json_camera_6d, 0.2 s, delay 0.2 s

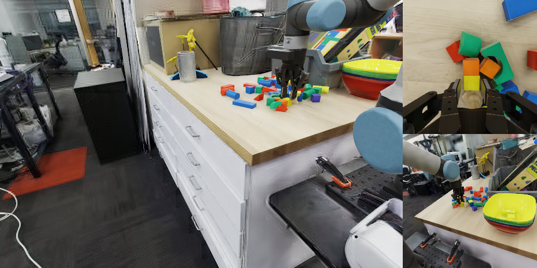R 320 -149 771, 6 88 48, -47 -39 79, 32. Camera 303, -6 -88 -47
{"arm": {"position": [0.320, -0.149, 0.771], "rotation": [-0.879, 0.277, -0.389, -0.473, -0.394, 0.788], "gripper": 0.032}}

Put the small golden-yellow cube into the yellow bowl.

{"arm": {"position": [0.321, -0.137, 0.778], "rotation": [-0.879, 0.277, -0.389, -0.473, -0.393, 0.789], "gripper": 0.032}}
